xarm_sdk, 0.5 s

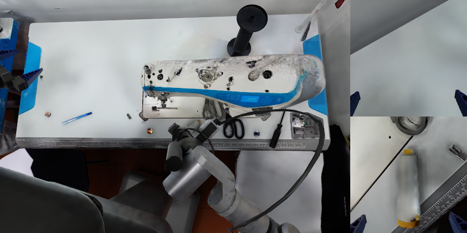R 258 -121 69, 39 11 -91, -49 -82 -31, 89. L 346 416 220, 77 -30 -57, -37 -93 0, 103. Camera 208 -150 843, 13 12 -98, 26 -96 -8
right.set_servo_cartesian([257.7, -120.7, 68.8, -161.4, -15.4, -35.8])
right.set_gripper_position(732)
left.set_servo_cartesian([346.5, 416.5, 219.5, -179.6, -55.4, -22.2])
left.set_gripper_position(850)

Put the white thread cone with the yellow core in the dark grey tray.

right.set_servo_cartesian([262.5, -119.7, 55.1, -161.3, -15.4, -36.3])
right.set_gripper_position(343)
